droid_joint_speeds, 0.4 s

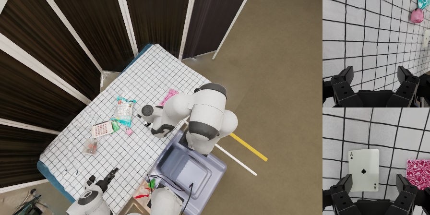R joints 6 2 5 -163 -9 165 -24, 349 -178 39, 0 -3 -100, -2 -100 3, 71. L joints 14 2 6 -151 -45 124 15, 356 260 97, -5 -64 -77, -6 -76 64, 71. Camera 161 -18 1190, 15 -24 -96, -85 -53 0

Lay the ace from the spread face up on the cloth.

[0.02, 0.03, 0.06, 0.02, 0.15, 0.03, -0.08, 0.17, 0.00, 0.00, 0.00, 0.00, 0.00, 0.00, 0.00, 0.16]
